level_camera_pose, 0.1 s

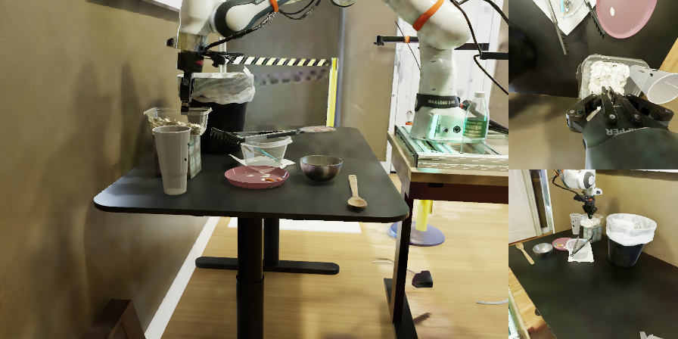R -204 190 1346, -15 99 -3, 2 -2 -100, 11. Camera 388, 0 27 96, 100 0 0
R449548586485599497502498400011

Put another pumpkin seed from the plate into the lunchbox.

R448547586483598497509499400000
